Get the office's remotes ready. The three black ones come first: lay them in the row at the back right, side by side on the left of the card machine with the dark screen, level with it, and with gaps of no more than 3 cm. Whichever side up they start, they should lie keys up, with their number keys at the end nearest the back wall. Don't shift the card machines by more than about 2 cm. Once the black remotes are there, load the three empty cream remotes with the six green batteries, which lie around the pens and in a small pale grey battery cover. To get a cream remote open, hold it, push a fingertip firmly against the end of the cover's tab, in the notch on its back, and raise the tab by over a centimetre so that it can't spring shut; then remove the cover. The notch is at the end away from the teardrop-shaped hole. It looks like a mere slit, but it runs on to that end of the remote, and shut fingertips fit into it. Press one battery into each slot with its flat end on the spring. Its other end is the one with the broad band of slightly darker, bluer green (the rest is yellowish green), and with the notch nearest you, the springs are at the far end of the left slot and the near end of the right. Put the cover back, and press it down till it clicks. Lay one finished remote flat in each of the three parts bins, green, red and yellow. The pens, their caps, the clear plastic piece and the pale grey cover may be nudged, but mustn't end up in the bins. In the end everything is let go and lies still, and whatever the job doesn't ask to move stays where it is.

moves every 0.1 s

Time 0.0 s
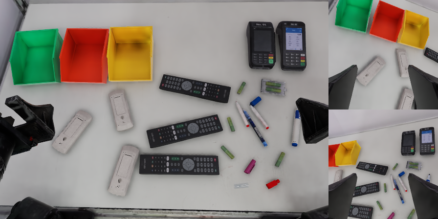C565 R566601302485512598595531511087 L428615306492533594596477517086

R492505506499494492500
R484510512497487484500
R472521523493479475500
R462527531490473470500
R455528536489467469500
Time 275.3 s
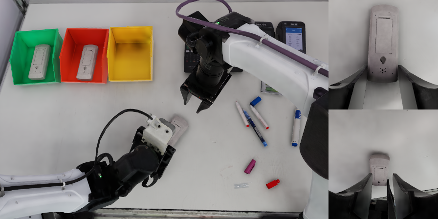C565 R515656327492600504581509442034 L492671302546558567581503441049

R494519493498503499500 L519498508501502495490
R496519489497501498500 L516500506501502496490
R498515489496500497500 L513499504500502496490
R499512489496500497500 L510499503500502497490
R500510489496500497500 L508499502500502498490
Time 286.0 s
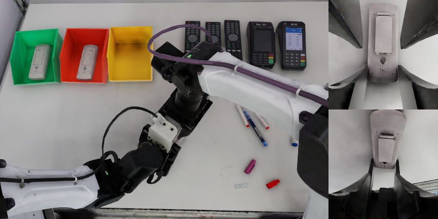C565 R501659310489599498581508442041 L496672303550556566580500440049

R519515523507505492500 L498502499
R519515523507504492500 L498502499
R519515523507504492500 L498502499
R518514521506504493500 L498502499
R516512519506503493500 L498502499
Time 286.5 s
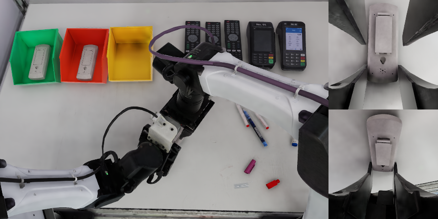C565 R503660310491600499580506441041 L496672303550556566580500440049

R513510517505502494500 L498502499
R507508512504501496500
R503506506502500497500
R500503503
hold
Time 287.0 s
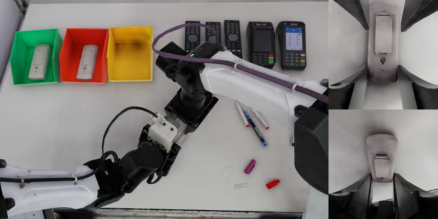C565 R506663315497600503579504439041 L496672303550556566580500440049

R499498500
R498498500
R498497500
R498497500
R498497500
R498498500
R498498500
R498498500
R498498500
R498498499
R499499499
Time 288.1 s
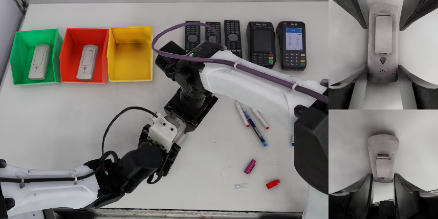C565 R506663315497600503579505439041 L496672303550556566580500440049

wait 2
R500506500500500499500
R500512501500500497500
R500517500499500496500
R501519500499500495500
R500516501500501496495
R499511501501501497495
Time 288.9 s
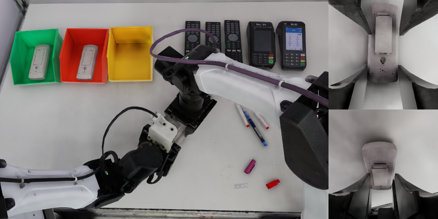C565 R507668314500600500579500439039 L496672303550556566580500440049

R499506502
R499504501
R499503501
R499503501
R499503501
R499503501
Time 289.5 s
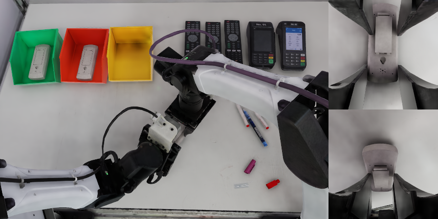C565 R507669315501600500579500439037 L496672303550556566580500440049

R499502501
R500502500
hold
hold
hold
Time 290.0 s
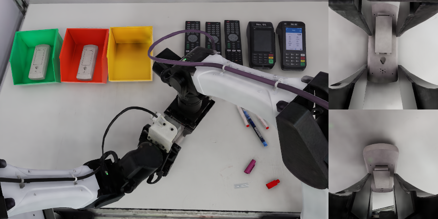C565 R506669315501600501579500438037 L496672303550556566580500440049

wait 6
R501501500500500500495
R501501500500499500495
R501501500500499500492
R501501500500500500492
R501501500500500500492
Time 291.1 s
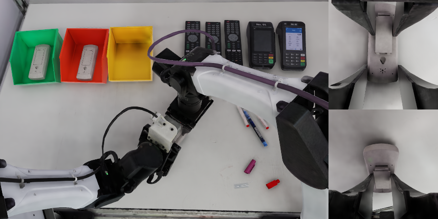C565 R506669315502600502578500438027 L496672303550556566580500440049

R501501500500499500492
R501501500500500500494
R501501500500500500495
R501501500500500500495
R501489499501499502506
R500478499503499504500
R501469503505498507500
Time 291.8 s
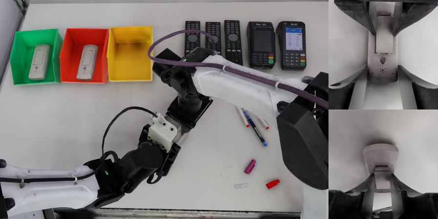C565 R506669315501600502578500438024 L496672303550556566580500440049

R502461507508497509500
R519463501507497509500
R536470495505499508500
R544483490501500505500
R539492491499501503500
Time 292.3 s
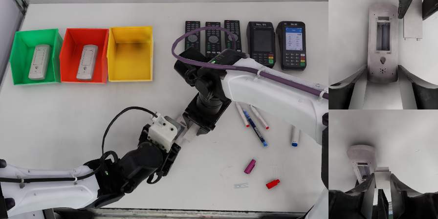C565 R518664312498600506578505438024 L496672303550556566580500440049

R520500495499499503500
R509506496498498502500
R502507498497498502500
R499509500497499501500
R499512500495500500500
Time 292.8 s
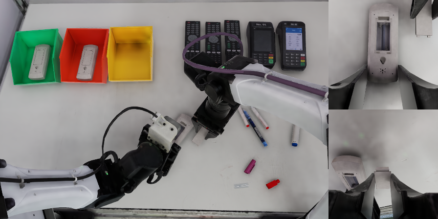C565 R522669311499600505579503438024 L496672303550556566580500440049

R500515498494500499500
R500512497494500499500
R500507498495500500500
R499501499497500501500
R499497499497500502500
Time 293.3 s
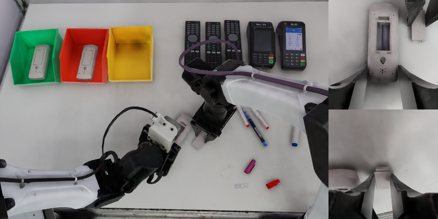C565 R522674311503600501579498438024 L496672303550556566580500440049

R499495499498500502500
R499495499498500502500
R500495499498500502500
R500495498497500502500
R500495498497500502500
R499495499
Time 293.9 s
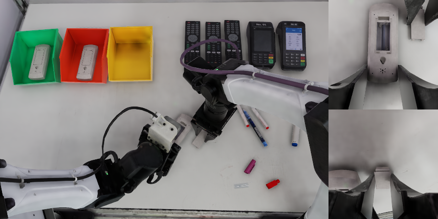C565 R522674311501600500579499438024 L496672303550556566580500440049

R498495499
R498496499
R498496500
R498496502
R498497502
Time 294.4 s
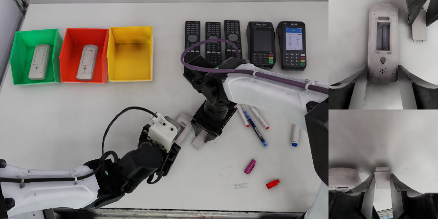C565 R522674311500600499579499438024 L496672303550556566580500440049

R499498502
hold
hold
R500500500501500500514
R500500500501500500512
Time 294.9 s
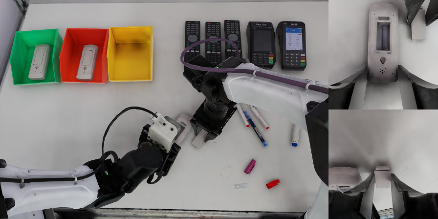C565 R522673311500600499579499438031 L496672303550556566580500440049

R500500500501500500509
hold
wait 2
R500486499502500502500
R501472499504500504500
R502461500507502506500
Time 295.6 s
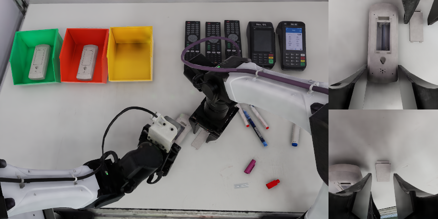C565 R522670311499600501579501438036 L496672303550556566580500440049

R503455502509505507500
R521466514507516504500
R540480525503527501500
R559494535499538498493
R567501539498543497493
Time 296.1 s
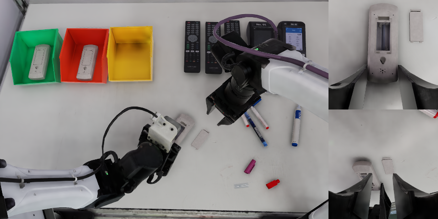C565 R532659320495599511561512421032 L496672303550556566580500440049

R568501539498544496495
R566500540499544496500
R565500542499544496500
R564500545500544496500
R563504545499541496493
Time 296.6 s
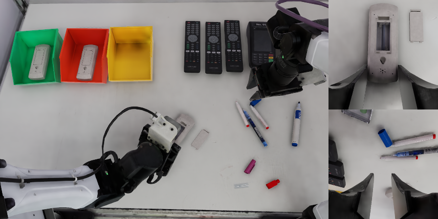C565 R558657336502599512512511401028 L496672303550556566580500440049

R561505544499539496493
R547514534497530496494
R534523524495522496500
R518529509492512497500
R509529503492507497500
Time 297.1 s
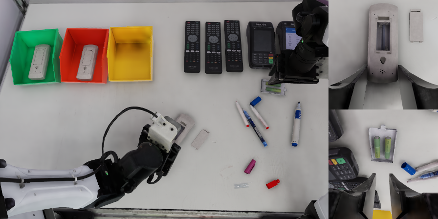C565 R573663347507599507482508402022 L496672303550556566580500440049

R505522501494504497500
R504516501495503497500
R504511502497503498500
R504508502498503498500
R504507500498503498500
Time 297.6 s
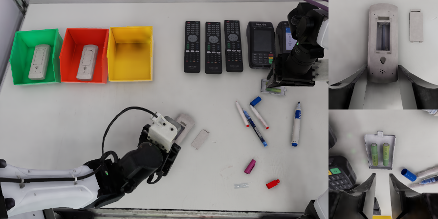C565 R573666347508600503481505402022 L496672303550556566580500440049

R504506500498502498500
R504506500498502498500
R504506500498502498500
R503506500498502498500
R503504500
R502502500
hold
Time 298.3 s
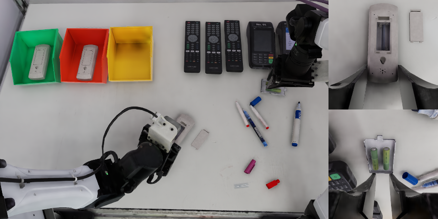C565 R574668347509600502479504402022 L496672303550556566580500440049

hold
hold
hold
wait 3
R501505499499499500492
R502511498497498500492
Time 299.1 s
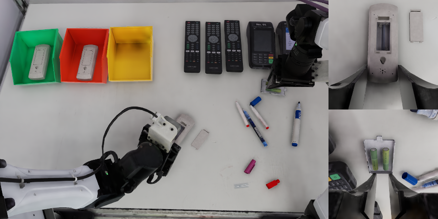C565 R574668347510600501479503402017 L496672303550556566580500440049

R502515498496498500494
R502518498496499499500
R501514499497499500500
R501510501
R501506502
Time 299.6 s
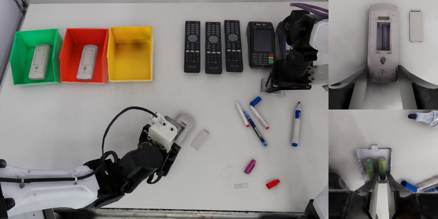C565 R574673346510599496479498402014 L496672303550556566580500440049

R501504502
R501502503
R501502503
R501502502
R501502503
R501502502
R501502501
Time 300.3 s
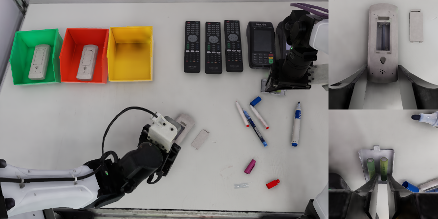C565 R575674346510599497479499402014 L496672303550556566580500440049

R500502499
R500502499
R499502498
R499502498
R500501497
R500501497
R499501497499500500495
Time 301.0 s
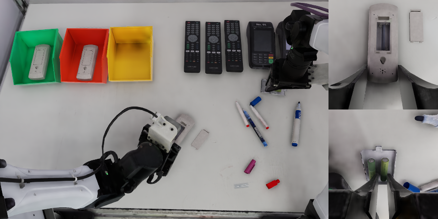C565 R575674347510599497480499402013 L496672303550556566580500440049

R499501497499500500495
R500501497499500500493
R500501498499500500494
R500501498499500500494
R500501498499500500495
R500501498499500500504
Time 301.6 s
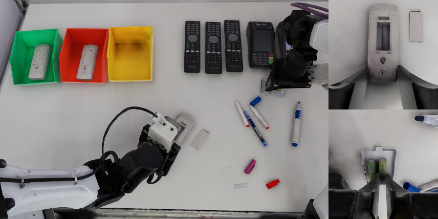C565 R575674347510599497480499402009 L496672303550556566580500440049

R500487497501500500500
R499473496503500500500
R497463496506497502500
R495453497509495503500
R479450490510486506500
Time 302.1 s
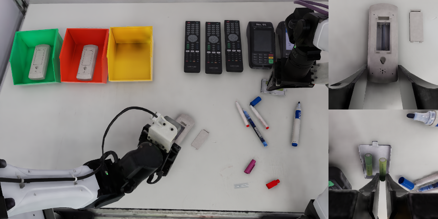C565 R574669345509600500482501402009 L496672303550556566580500440049

R465454482509479508500
R448467468505471510500
R435476460502466512500
R430480457501463513500
R431480458501463513500
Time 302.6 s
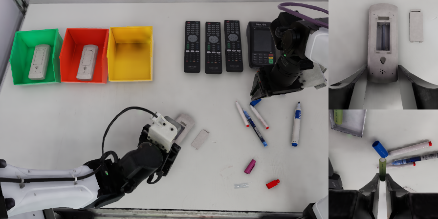C565 R557662333499600502516502401009 L496672303550556566580500440049

R433479459502463514500
R432478459502463514500
R433479458501463515500
R433479458501463515500
R434482459500467514500
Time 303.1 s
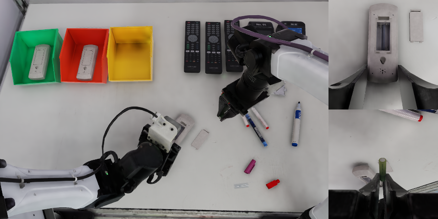C565 R532660318487599496558504419009 L496672303550556566580500440049

R433483460500470512500
R434490470499477509500
R434496481498483507500
R442501496498490505500
R451503502498495503500
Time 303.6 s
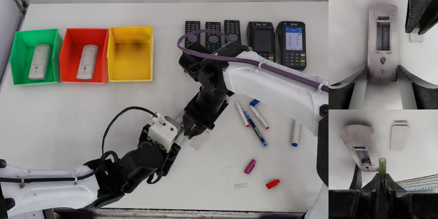C565 R511662308484598488578505438009 L496672303550556566580500440049

R462499504499499503500
R467495504500501503500
R473493502500501503500
R477492501500501503500
R482491501500501503500
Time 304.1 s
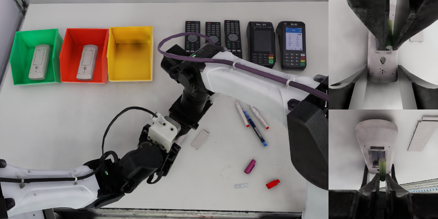C565 R503665309485598487579504439009 L496672303550556566580500440049

R485490501500501504500
R487489501501501504500
R487489501501501504500
R487489501501501504500
R487489501501501504500
R488490501501501504500
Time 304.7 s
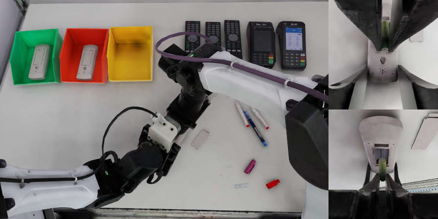C565 R501664309484598487579505439009 L496672303550556566580500440049

R491492500
R496495500
R498497500
R499498501
R500498501
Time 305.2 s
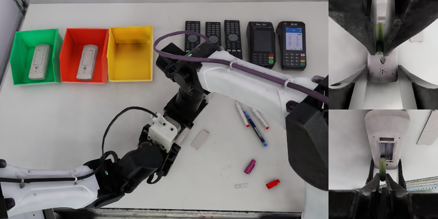C565 R500663309482597487578506438009 L496672303550556566580500440049

R500498501
R500498501
hold
R500498501
R500498501
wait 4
R500505501500500498500
R500511501500500497500
R500516500499500496500
R501522498499500494500
R501524498498500494500
R502526498498500493500
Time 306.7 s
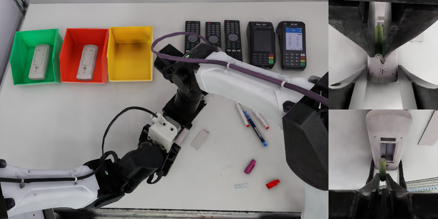C565 R499664309483598486579505439010 L496672303550556566580500440049

R502522499498501494500
R502518499499501495500
R503515501499501496500
R504514503499500497500
R505514505499500497500
R506515506500500497500
R507515507500501497500
R507515507499500497500
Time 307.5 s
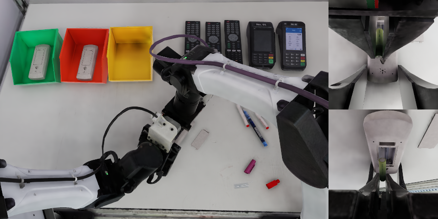C565 R499665309484598486579504439010 L496672303550556566580500440049

R508515506499500497500
R508515506499500497500
R507515505499500497500
R506515504499500497500
R506515503499500497500
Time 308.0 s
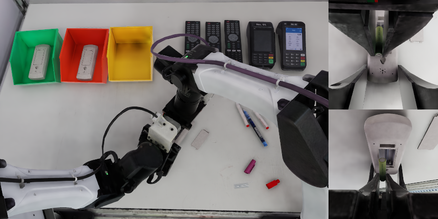C565 R499666309484598486579504438010 L496672303550556566580500440049

R506515503499500497500
R506514503499500497500
R505510502
R503505500
R502502499
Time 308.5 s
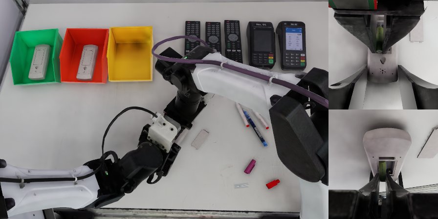C565 R500669310486598485579502438010 L496672303550556566580500440049

R502500498
R502500498
R502500498
R501500498
R501500498
R501500498
hold
R501500499500500500518
R501500499500500500518
